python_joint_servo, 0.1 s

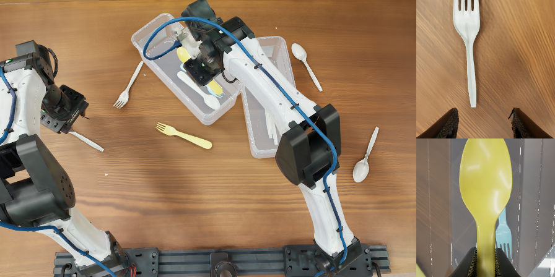R joints 33 134 128 -65 -2 -9, 448 38 125, 25 21 -95, 66 -75 0, 13. L joints 17 109 86 -67 2 -40, 336 351 90, -2 -4 -100, 85 -52 0, 41. Camera 21 29 903, 31 0 -95, -2 -100 0
right.servo_j([0.573, 2.339, 2.236, -1.130, -0.044, -0.151])
right.gripper.move(0.013)
left.servo_j([0.289, 1.903, 1.496, -1.176, 0.029, -0.703])
left.gripper.move(0.041)

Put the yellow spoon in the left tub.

right.servo_j([0.586, 2.414, 2.243, -1.091, -0.037, -0.130])
right.gripper.move(0.000)
left.servo_j([0.339, 1.894, 1.378, -1.057, -0.003, -0.643])
left.gripper.move(0.042)
